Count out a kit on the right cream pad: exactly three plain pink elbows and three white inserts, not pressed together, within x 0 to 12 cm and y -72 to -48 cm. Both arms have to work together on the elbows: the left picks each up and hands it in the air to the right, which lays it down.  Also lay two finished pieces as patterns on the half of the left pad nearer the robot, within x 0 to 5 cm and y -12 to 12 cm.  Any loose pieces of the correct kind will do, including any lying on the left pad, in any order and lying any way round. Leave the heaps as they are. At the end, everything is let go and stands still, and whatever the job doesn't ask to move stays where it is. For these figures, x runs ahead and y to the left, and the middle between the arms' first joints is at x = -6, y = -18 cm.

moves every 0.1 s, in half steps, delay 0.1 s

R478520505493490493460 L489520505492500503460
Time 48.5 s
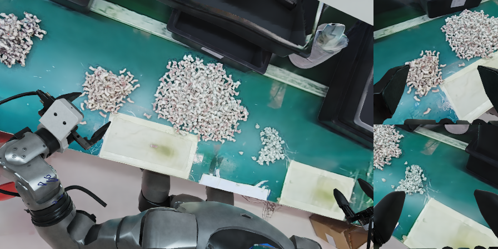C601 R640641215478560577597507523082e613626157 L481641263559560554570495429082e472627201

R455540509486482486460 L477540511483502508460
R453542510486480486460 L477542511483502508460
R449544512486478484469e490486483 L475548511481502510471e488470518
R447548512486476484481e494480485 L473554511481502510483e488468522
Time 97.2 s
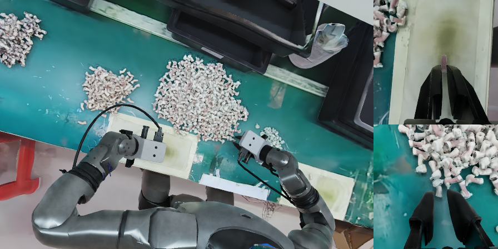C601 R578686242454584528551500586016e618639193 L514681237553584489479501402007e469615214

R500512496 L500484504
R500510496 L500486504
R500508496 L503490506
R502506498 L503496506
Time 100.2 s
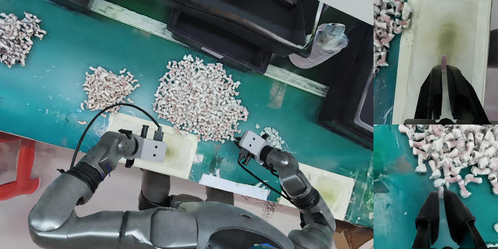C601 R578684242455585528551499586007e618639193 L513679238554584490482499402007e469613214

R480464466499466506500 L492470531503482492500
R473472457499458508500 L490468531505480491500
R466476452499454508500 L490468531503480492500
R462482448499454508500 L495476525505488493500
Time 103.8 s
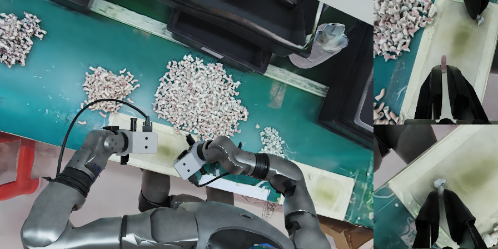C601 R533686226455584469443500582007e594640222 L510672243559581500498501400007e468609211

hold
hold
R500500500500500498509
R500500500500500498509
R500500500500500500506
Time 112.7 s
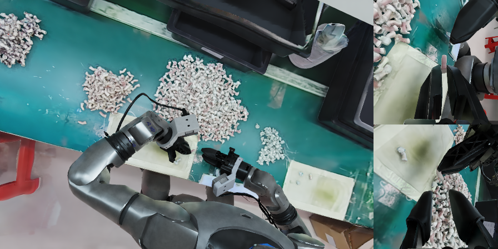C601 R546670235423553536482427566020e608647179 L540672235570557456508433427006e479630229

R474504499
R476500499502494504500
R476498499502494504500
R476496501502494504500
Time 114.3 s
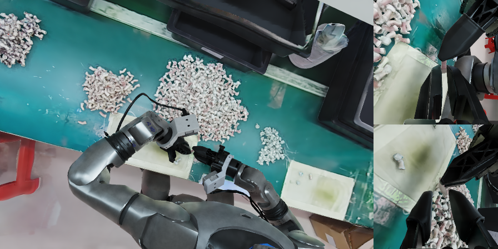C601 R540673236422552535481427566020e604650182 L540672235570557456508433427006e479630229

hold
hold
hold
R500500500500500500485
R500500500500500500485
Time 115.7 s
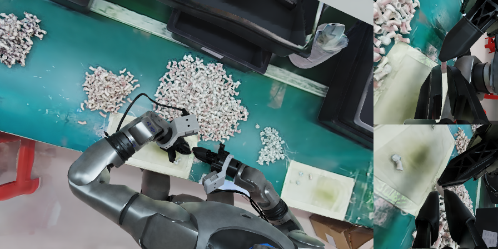C601 R540673236422552535481427565007e604650182 L540672234570557456508433427006e479630229

L500500500500500500514
L500500500500500500509
R500500500500500500506
hold
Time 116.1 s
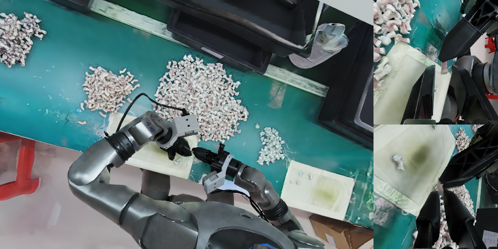C601 R540673236422552535481427566006e604650182 L540672234570557456508433427019e479630229

hold
R518498502498502500500 L486498502
R536498502496504502500 L470494506500498502500
R555496502489518505500 L461492509503486510500
R562496499481530510500 L459492511506474515500
R566494496477536511500 L465490512506468515500
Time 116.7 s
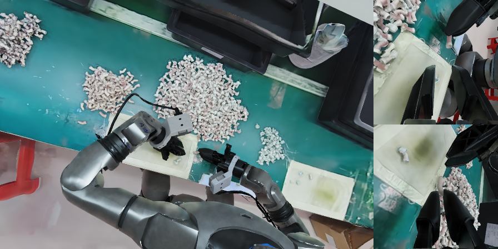C601 R546673235423553536485430570006e607647179 L534672235569560460515434427019e476627227

R570494496477538511500 L466490516508466515500
R570494494477538511500 L466492520510466517500
R569496490477538509500 L464494520510466517500
R571498487479538509500 L467494524512466517500
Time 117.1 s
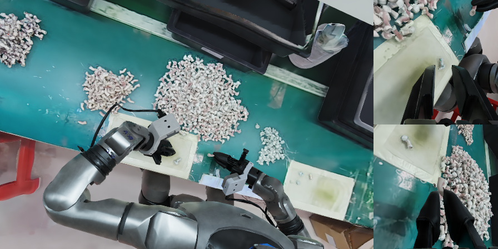C601 R557673232428554544506442581006e610642170 L527672236568570476537439430019e472620221

R571498487479540507500 L465498524512466517500
R573500485479540507500 L465498526512466517500
R575498485479540507500 L463498529512466517500
R578500483479540507500 L463500529512466519500e493498463
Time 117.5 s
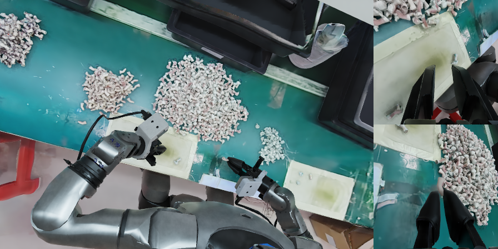C601 R569674228436558551527455585006e610635161 L520673239562578493558448437019e469615215

R581500484480540504500 L461500527512464519500e495504460
R584500482480540504500e488464463 L456504521510464519500
R588502479480540504500e486466467 L452504520511466521500
R592502477480540504500 L454504522510466519500
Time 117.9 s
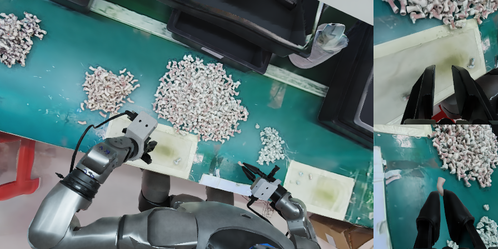C601 R581674224446562557549468581006e610628155 L513673243553584511575460448019e468615209

R594504475480538504500 L454506520508466519500
R568502482486528502500 L465506512505476511500
R570504482488526501500 L465506510505478511500
R576504477486528502500 L461506511506476513500
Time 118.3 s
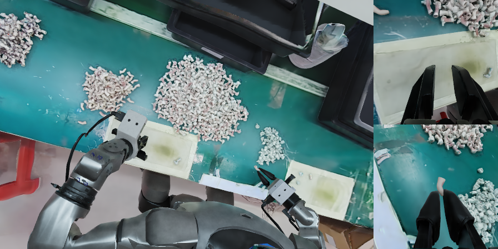C601 R593674220455566560565478573006e608623151 L506674247542588523586470459019e468615204

R576506475486528502500 L463506510505476511500
R578504475488528501500 L463506510503476512500
R583504474488528503500 L459508511505476511500
R587504471488530503500 L457508511505474511500
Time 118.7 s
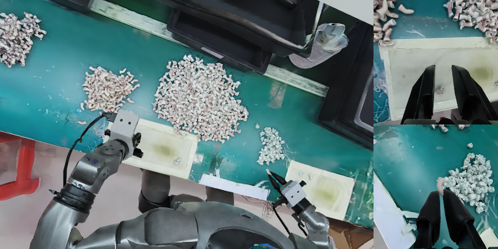C601 R604675216462569561576485564006e607621149 L501674249532589531592477469019e469616202

R591504469490530503500 L455508511505474511500
R593504467492530503500 L453508514506474513500
R596504464492530503500 L451508512503472512500
R599502466494528503500 L451510512505472511500
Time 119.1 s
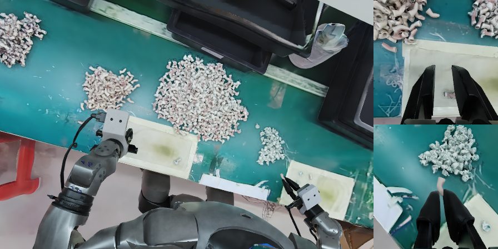C601 R617676211469571563585491551006e607620149 L495675252522589539597484482019e469617200

R599502466494528503500 L449510514505472511500
R600500464494526503500 L447510514505474511500
R598508464494526503500 L441512515505472511500
R598514464496526502500 L437512514505470511500
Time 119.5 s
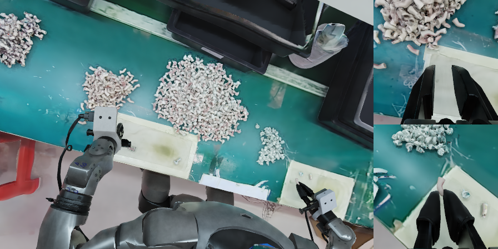C601 R630677207475571565592496539006e609622152 L487676255511588545599490496019e470619198

R585516466496524502500 L441512511503472512500
R564524466496518502500 L437512514503472512500
R545528472496514500500 L435514514503472512500
R535528476496512500500 L437514512503472510500
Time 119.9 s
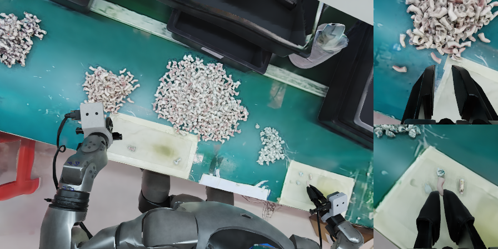C601 R642681204480570568596499529006e612627156 L479677259500587550599494511019e470621199

R523522475494508499500 L444512507503478510500
R518514480494506499500 L454510503501482508500
R512510484496504498500 L460510501501484506500
R513506488 L466508500501486506500
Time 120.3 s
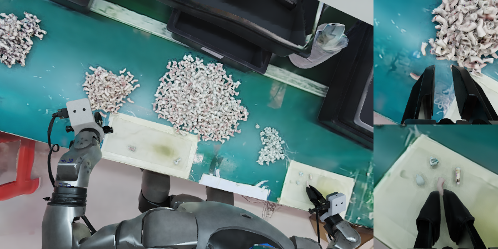C601 R644685203481571568597500526006e613630159 L472679262491585551597497523019e471623200

R512504486 L469508498501490506500
R512502486 L473506497499492506500
R513502488 L475506497498492504500
R513502490 L477506497498492504500
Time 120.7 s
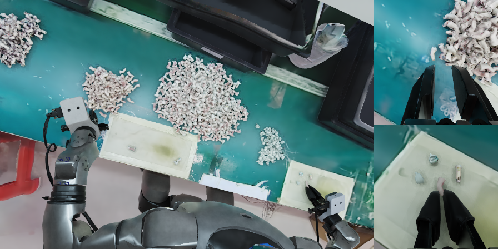C601 R644686202481571568597501526006e613631160 L468679263487584552596498528019e471624200

R511502489 L477506497498492504500
R511502489 L479506496498492504500
R511500489 L483504494498494504500
R513500488 L487504491
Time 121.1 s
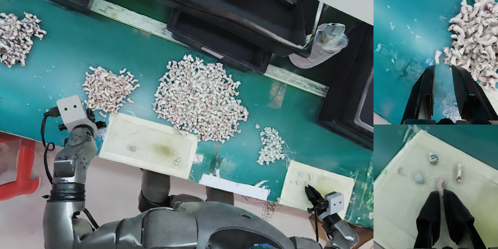C601 R644687202481571568597501526006e613631161 L467680264485584552595498531019e471625201

R511498489 L489504491
R511498489 L489504491
R509498491 L489504491
R509498493 L491504493
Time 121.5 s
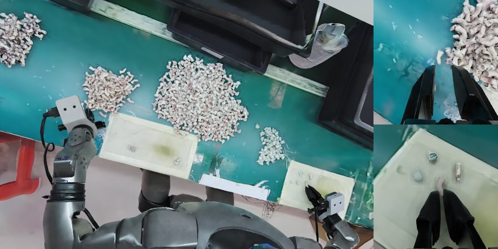C601 R645687202482571568597501526006e614631161 L466680263484584552595499532019e471625201

R505498495 L496502497
R504498498
hold
hold
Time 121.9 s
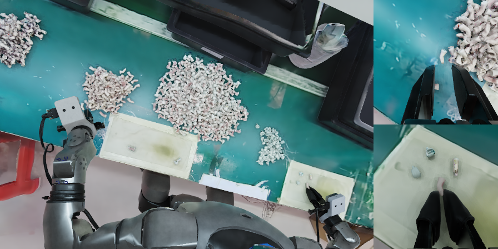C601 R645687201483572567597501524006e614631161 L465680263483584551595500532019e471625201

hold
R500500502500498498518
R500500502500498498518
R500500502500498500511
hold
